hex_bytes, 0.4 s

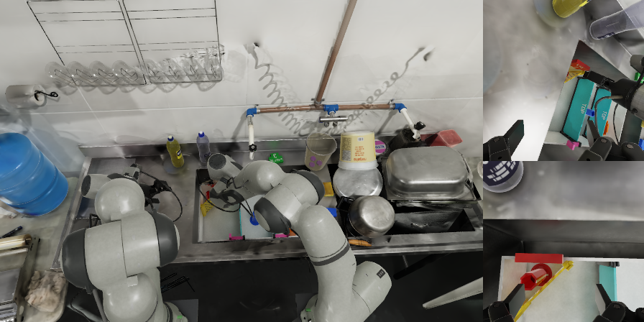R -106 1264 725, -2 96 28, 100 0 8, 87. L -326 1085 567, 50 80 33, 72 -60 35, 79. Camera 1250, 0 83 56, 100 0 0

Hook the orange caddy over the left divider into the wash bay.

69B9CC7458238867B3033800800800800800800182
